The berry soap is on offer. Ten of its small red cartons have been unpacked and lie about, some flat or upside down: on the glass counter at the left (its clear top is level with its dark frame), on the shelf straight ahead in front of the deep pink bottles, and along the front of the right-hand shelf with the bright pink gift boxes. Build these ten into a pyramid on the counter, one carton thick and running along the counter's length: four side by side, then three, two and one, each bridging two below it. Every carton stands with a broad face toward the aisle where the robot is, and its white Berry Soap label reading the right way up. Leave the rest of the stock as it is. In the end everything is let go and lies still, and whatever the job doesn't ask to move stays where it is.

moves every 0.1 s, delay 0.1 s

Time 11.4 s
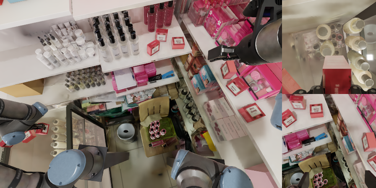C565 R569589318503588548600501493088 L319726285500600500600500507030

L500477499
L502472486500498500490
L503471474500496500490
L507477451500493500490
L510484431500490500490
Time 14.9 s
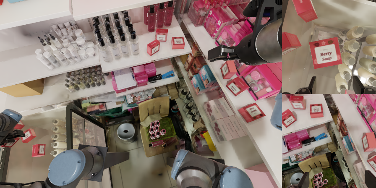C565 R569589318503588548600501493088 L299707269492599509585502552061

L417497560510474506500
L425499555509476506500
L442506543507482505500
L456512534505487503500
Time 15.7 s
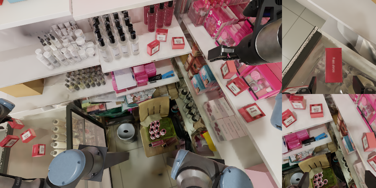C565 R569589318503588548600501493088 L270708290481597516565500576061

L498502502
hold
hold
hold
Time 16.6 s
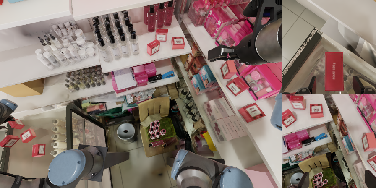C565 R569589318503588548600501493088 L268712292480597516564500577061

L493538507
L494531505
L495525504
L497516503500501500460
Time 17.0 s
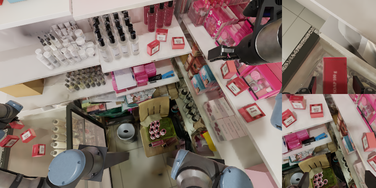C565 R569589318503588548600501493088 L266723293480597517564500576061

L499509502500501500460
L500505501500501500460
hold
L500501500500500500460
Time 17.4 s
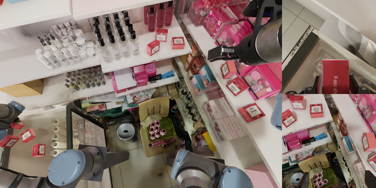C565 R569589318503588548600501493088 L266726294480597517565500576042

L500500500500500500465
L500500499500500500466
L500500499500500500466
L501487499500500500466
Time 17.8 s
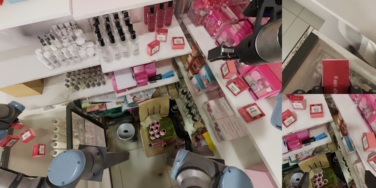C565 R569589318503588548600501493088 L266726294480597517565500576033

L502475499
L512462491500503499490
L522453484500506498490
L542454467500510497490
L559457452500514496490
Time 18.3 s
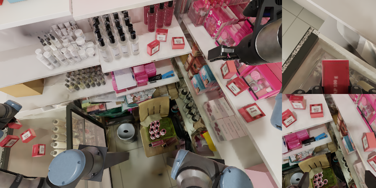C565 R569589318503588548600501493088 L267720293481597517566500575033

L569468435500517496490
L574477422500519497490
L570487410499520499490
L564493402499520501490
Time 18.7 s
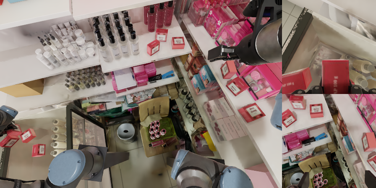C565 R569589318503588548600501493088 L283711279487597519576498565033

L557498396498519503490
L552500392497518504490
L551503391497517504490
L552505392496517505490
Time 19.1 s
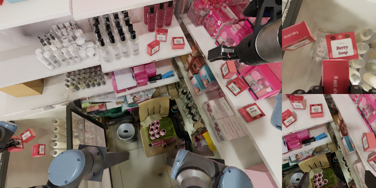C565 R569589318503588548600501493088 L297710254489597519586500552033

L555509407497516504490
L558513421497515503490
L561517450500515501490
L564520474503514500490
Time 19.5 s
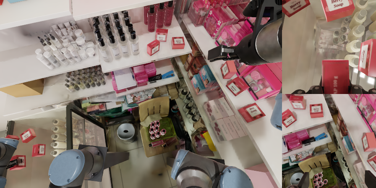C565 R569589318503588548600501493088 L310712231488598518592504539033

L558523496505513498490
L553526510506511498490
L538527514505508498490
L525526515504505498490
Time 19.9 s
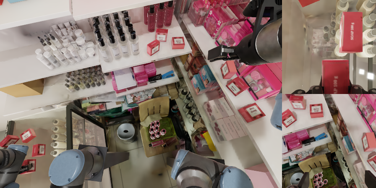C565 R569589318503588548600501493088 L324718228491597522596502529033

L514523513503503499490
L507519510
L504514507
L502510504
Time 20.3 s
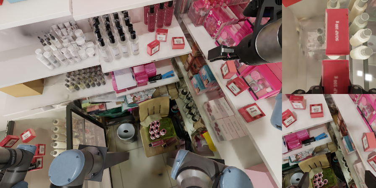C565 R569589318503588548600501493088 L328723231493596525597500526033

L501507502500500500521
L501505501500500500521
L501503501500500500521
L500502500500500500521
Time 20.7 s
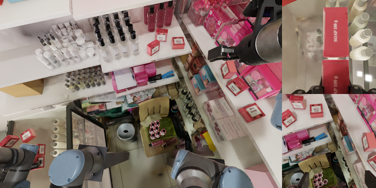C565 R569589318503588548600501493088 L329726232493596526597500526033

L500501500500500500519
hold
hold
hold
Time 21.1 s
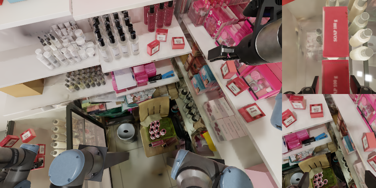C565 R569589318503588548600501493088 L329726232493596526597500526053

L501484496
L502469492
L498456492499502500500
L494449494499504500500
L475450507497511500508
L457452520495518501508
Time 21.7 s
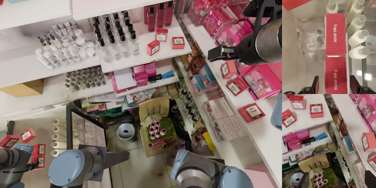C565 R569589318503588548600501493088 L328717231493596525597500524053

L435461535493526501508
L419469546490533502508
L407477554489537502500
L400483558487540502500
